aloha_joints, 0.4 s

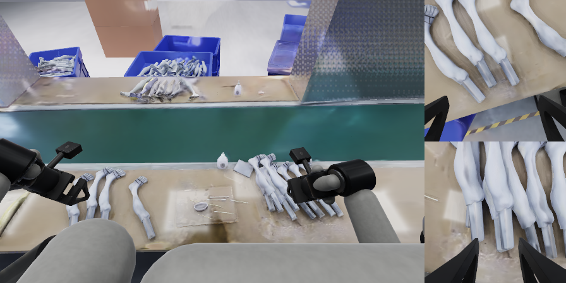R joints 24 26 0 -147 14 89 -2, 401 -192 128, 42 9 -91, 24 -97 1, 40. L joints 37 69 49 -130 24 74 -52, 365 450 179, 25 -7 -97, -30 -95 -1, 89. Torso joints 705. Base. Camera 64 61 693, 69 0 -72, 0 -100 0
[0.650, 1.196, 0.863, -2.272, 0.418, 1.299, -0.913, 0.99, 0.424, 0.453, -0.001, -2.563, 0.249, 1.548, -0.040, 0.44, 0.705, 0.000, 0.000, 0.000]

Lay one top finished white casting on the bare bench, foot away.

[0.650, 1.196, 0.863, -2.272, 0.418, 1.299, -0.913, 0.99, 0.424, 0.453, -0.002, -2.563, 0.249, 1.548, -0.040, 0.44, 0.705, 0.020, 0.001, 0.001]
